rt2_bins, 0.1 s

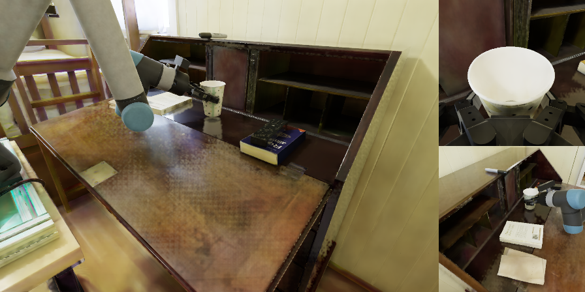R 621 -119 74, 82 -38 -43, -42 -91 0, 77. Camera 70 -665 294, 65 59 -47, 68 -73 2

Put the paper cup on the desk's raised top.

0 128 128 133 128 128 128 24
